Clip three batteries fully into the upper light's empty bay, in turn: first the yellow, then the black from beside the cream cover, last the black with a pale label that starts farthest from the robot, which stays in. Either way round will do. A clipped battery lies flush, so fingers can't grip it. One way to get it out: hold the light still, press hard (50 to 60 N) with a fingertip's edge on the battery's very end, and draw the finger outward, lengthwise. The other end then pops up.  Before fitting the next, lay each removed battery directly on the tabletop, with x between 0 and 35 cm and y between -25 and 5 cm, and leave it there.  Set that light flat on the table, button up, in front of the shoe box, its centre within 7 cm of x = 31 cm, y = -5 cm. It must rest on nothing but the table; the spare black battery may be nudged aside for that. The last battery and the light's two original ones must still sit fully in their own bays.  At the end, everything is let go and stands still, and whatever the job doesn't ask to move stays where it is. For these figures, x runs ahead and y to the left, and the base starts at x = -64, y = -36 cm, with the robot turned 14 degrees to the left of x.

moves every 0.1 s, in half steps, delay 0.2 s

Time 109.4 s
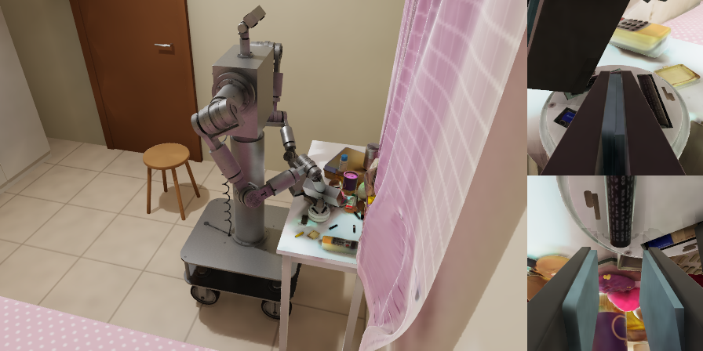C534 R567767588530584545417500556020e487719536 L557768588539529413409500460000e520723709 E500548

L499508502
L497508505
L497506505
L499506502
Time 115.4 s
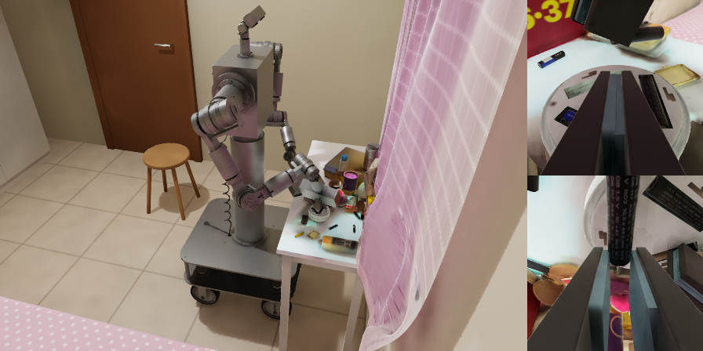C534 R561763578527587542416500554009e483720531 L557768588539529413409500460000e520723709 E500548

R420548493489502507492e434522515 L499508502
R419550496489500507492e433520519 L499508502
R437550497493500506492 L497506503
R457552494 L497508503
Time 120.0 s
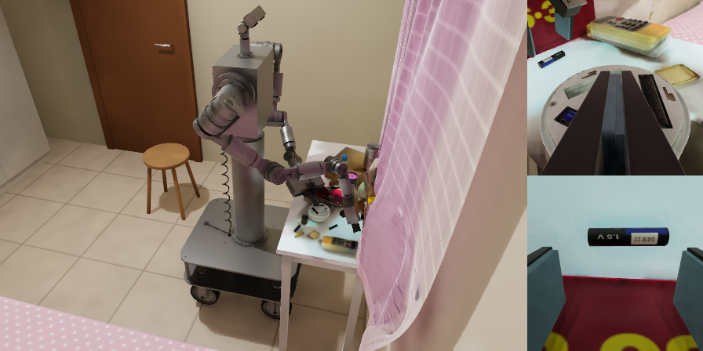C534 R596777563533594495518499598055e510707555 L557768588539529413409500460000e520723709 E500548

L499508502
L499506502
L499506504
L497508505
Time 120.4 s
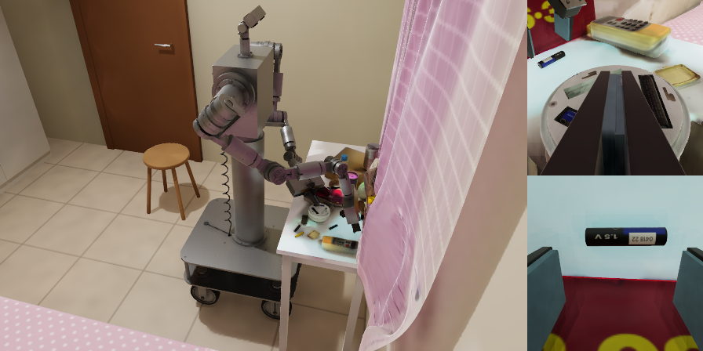C534 R596777563533594495518499598055e510707555 L557768588539529413409500460000e520723709 E500548

L497508503
L499508502
L499508502
R500502500 L499506502
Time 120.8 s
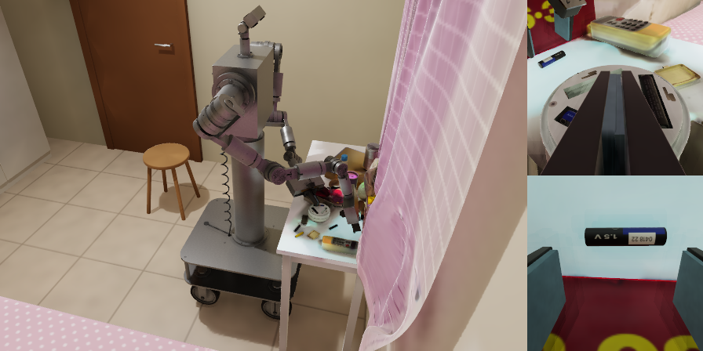C534 R596777563533594495518499598055e510707555 L557768588539529413409500460000e520723709 E500548

R500506500 L499506504
R500506500 L497508505
R500506502 L497508503
R500506502 L499508502
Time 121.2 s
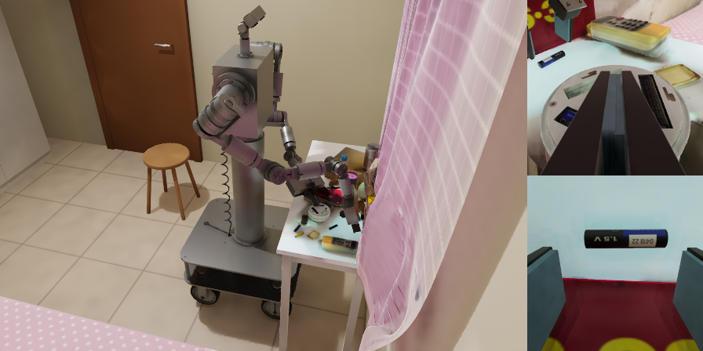C534 R596778563533594495518499598055e510707555 L557768588539529413409500460000e520723709 E500548

R500506500e506496482 L499508504
R500506500e505494480 L499506502
R500506494 L497508503
R502506500 L497508505
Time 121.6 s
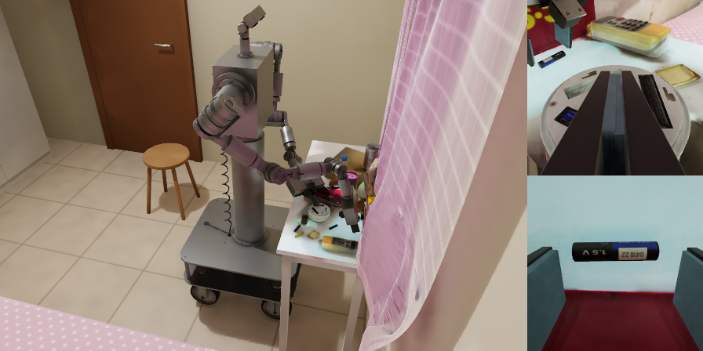C534 R596780564532595496518498598055e511706554 L557768588539529413409500460000e520723709 E500548

R500508500 L499508502
R500506502 L499508502
R500506500500498500500 L499506504
R500506500e505494486 L499508504
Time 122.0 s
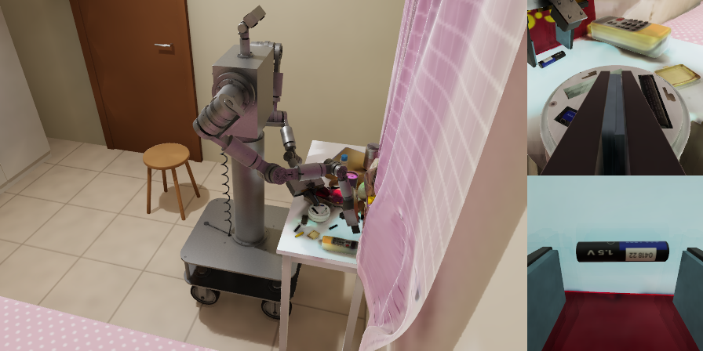C534 R596781563532594495518499598055e511706553 L557768588539529413409500460000e520723709 E500548

R500506500e507492486 L497508503
R501506496 L497506503
R502506500 L499508504
R500504500 L499508502
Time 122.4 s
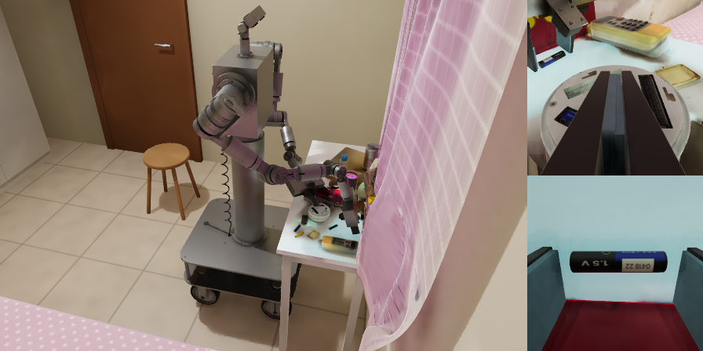C534 R596782564532595496517499599055e511705552 L557768588539529413409500460000e520723709 E500548

R500504500 L499508502
R502506500 L499508504
R500506500 L497506503
R500500500 L497508503
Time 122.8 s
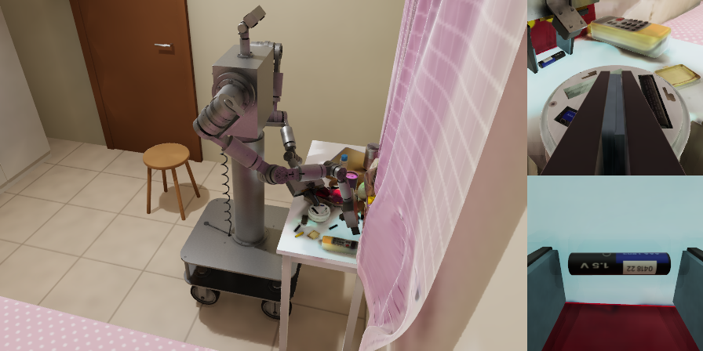C534 R596783564532594496517499599055e512705552 L557768588539529413409500460000e520723709 E500548

R500500500 L499508504
L499508502
L497508503
L497506503
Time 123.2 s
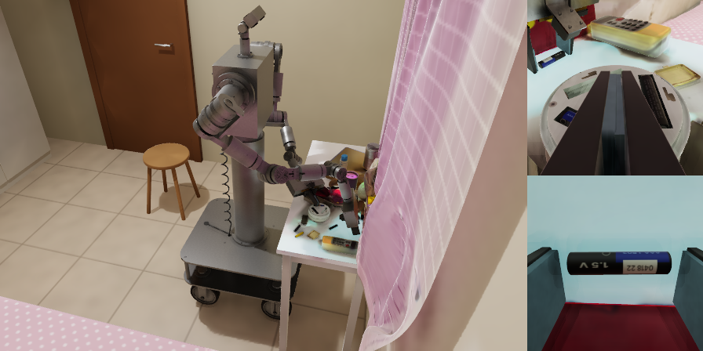C534 R596783564533594496517498599055e512705552 L557768588539529413409500460000e520723709 E500548

L499508504
L499508504
R500502500500500500460 L497508503
R500500500500500500460 L497508503
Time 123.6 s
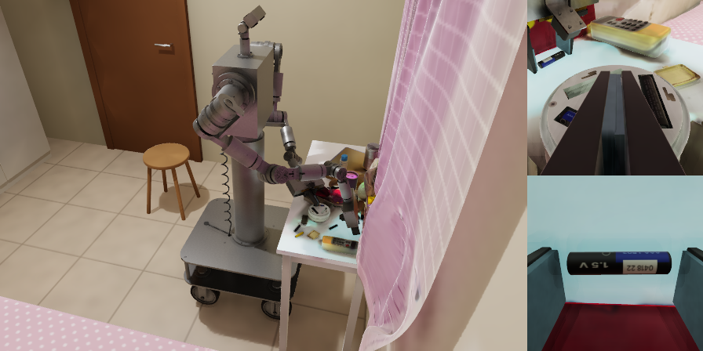C534 R596783564533594496517499599055e512705552 L557768588539529412408500460000e520723709 E500548

R500500500500500500460 L499508502
R500502500500500500460 L499508502
R500500500500500500460 L497508505
L497508505
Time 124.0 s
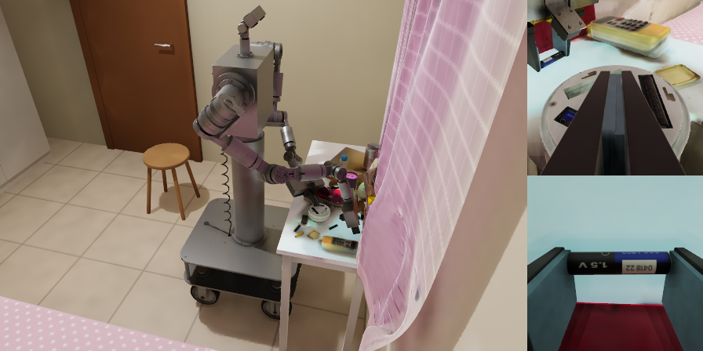C534 R597783564533594496517498599043e512705552 L557768588539529412409500460000e520723709 E500548

L499506502
L499508502
L497508503
L497506503
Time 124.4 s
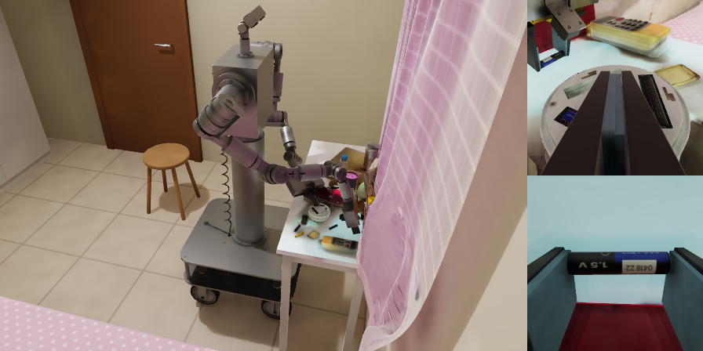C534 R597783564533594496517498599043e512705552 L557768588539529412408500460000e520723709 E500548

L499508504
L499508504
L499508502
R495478503 L497508503
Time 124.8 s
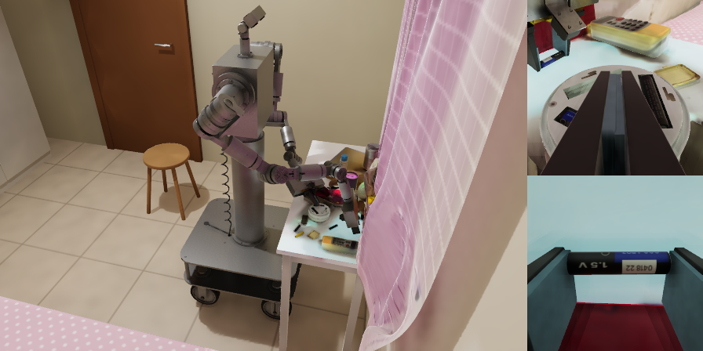C534 R597783564533594496517498599043e512705552 L557768588539529412408500460000e520723709 E500548

R487456505500502502490 L497506503
R458446521504518509490 L499508502
R429444537506532517490 L499508504
R419454547508534516490 L499506504
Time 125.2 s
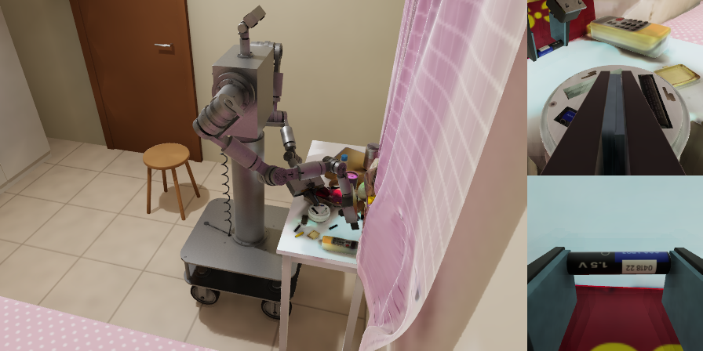C534 R593776565530595495520499598043e511706551 L557768588539529413409500460000e520723709 E500548

R416464550509534518490e485512516 L497508503
R416484550509530518490e485512516 L497508503
R422498544506528515490 L499508502
R450508529502518510490 L499508504
